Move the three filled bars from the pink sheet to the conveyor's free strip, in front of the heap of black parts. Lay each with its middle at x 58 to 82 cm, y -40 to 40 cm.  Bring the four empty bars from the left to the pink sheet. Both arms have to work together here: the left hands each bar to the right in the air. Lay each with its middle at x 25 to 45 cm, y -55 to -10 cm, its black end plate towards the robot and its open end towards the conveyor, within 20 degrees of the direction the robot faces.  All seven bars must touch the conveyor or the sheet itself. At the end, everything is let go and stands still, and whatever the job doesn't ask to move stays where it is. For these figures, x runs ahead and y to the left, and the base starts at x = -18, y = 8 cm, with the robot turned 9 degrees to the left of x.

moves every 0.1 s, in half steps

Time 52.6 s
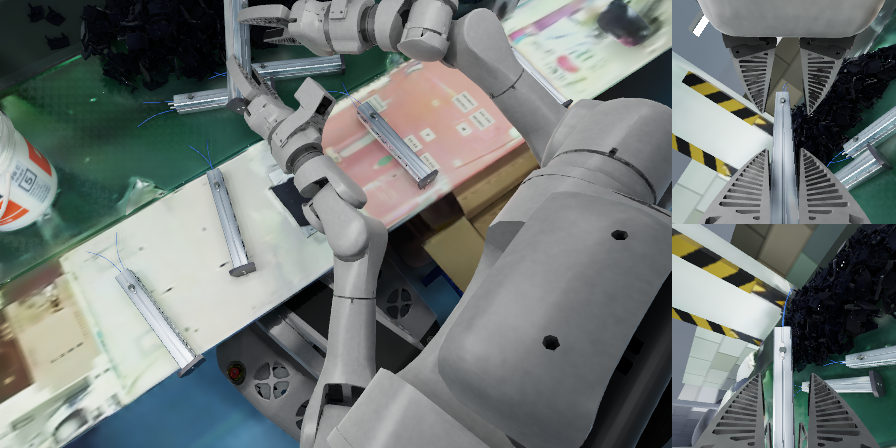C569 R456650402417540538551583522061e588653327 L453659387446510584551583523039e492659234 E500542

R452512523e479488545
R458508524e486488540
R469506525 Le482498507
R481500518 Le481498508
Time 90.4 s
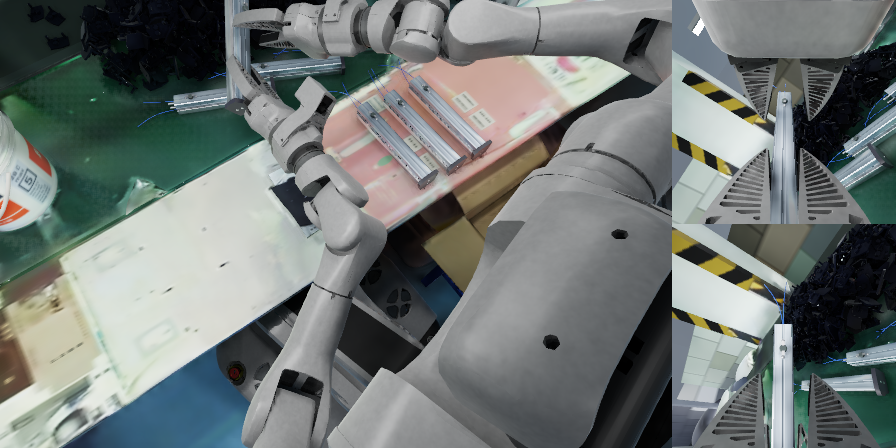C569 R454653402417542538552583521061e609616351 L453659387446510583551583523038e474654240 E500542

R458504531e459522525
R458482531
R473484521
R485482517e484534493
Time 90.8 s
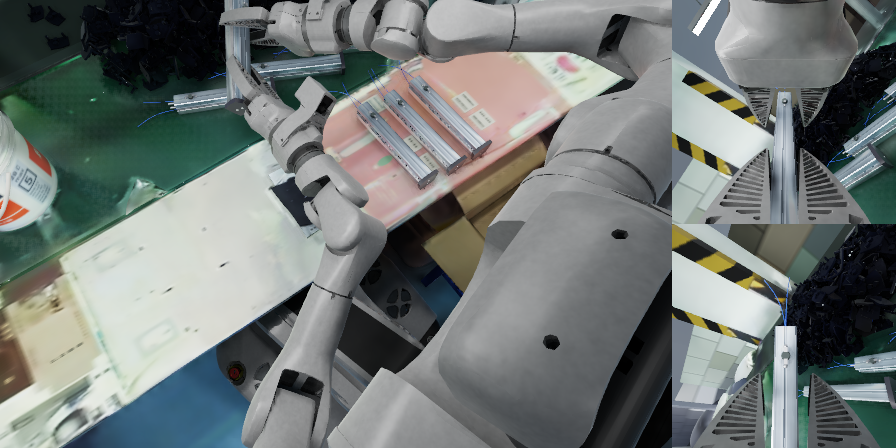C569 R448653405417541538551583522061e604618355 L453659387446510583551583523038e474654240 E500542

R496492511501500502460e492536486
R498500501498500501460
R501500502498500501460
R500498503498500501468
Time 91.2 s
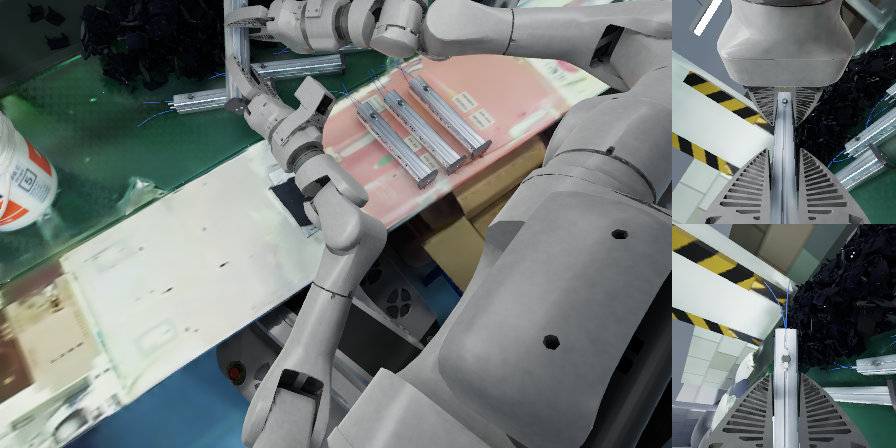C569 R448653406417540538551583522034e603622353 L453658386445510583551583524038e474654240 E500542

R500498503500500500468
R501500502500502500468
L500502500500500500528
L500502500500500500528
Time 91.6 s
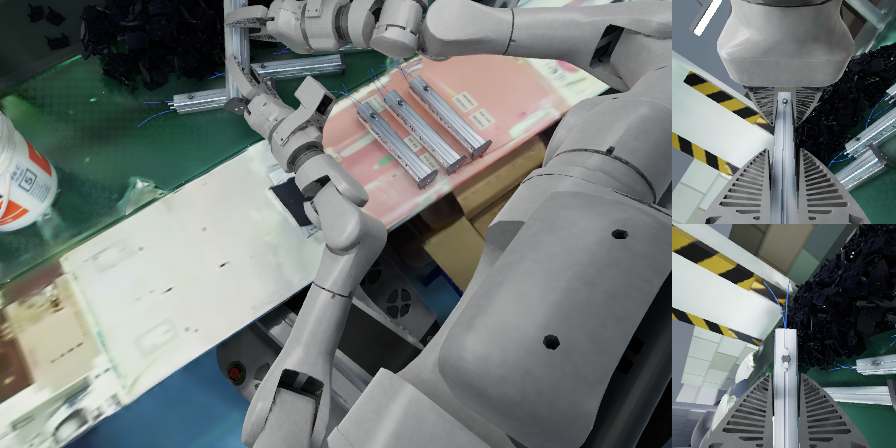C569 R448653406417540538551583522034e603622353 L453658387445510583551583524048e474654240 E500542

L500502500500500500526
L500502500500500500505
hold
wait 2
L521492488
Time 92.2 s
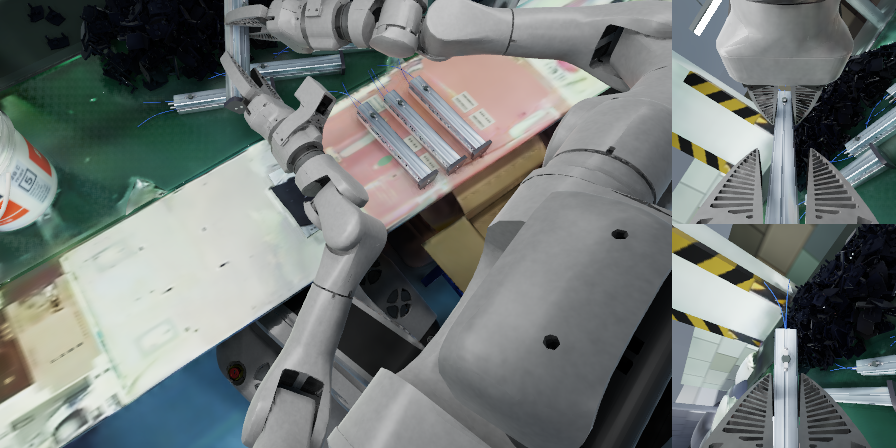C569 R448653406417540539551583522034e603623353 L453658386445510583551583524063e474655240 E500542

L541482475
Re494526487 L550476463
Re493530485 L550478457
R519506511500502497490 L539482446e529516466
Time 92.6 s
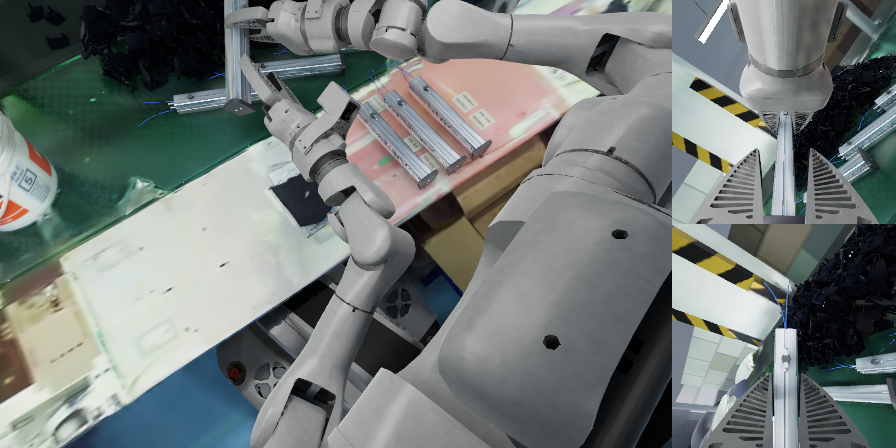C569 R448652406417540539551583522034e603625351 L463653379446509583550583524063e477656238 E500542

R542514530502506493490 L526486436e527520450
R559534529503506488490 L514496428
R567542526502506486490e525516467 L507500425
R570544523502504486490e525518464 L496498424
